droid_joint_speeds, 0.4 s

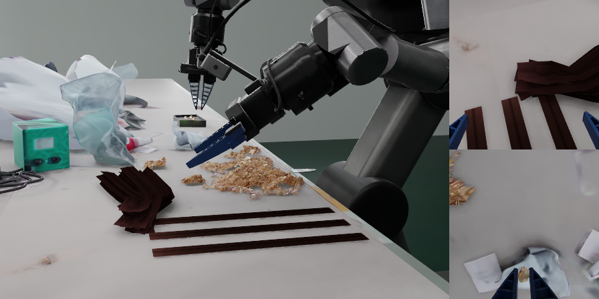R joints -55 -74 66 -115 113 -68 64, 340 -251 128, 11 3 -99, 99 -8 10, 10. L joints 0 10 25 -107 -134 -61 -48, 434 323 126, 78 -20 -59, -26 -97 -1, 101. Camera 564 1131 311, -20 -96 -21, -98 21 0

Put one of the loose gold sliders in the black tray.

[0.48, 0.03, -0.47, 0.83, 0.00, 0.36, -0.42, 0.98, 0.00, 0.00, 0.00, 0.00, 0.00, 0.00, 0.00, 0.00]
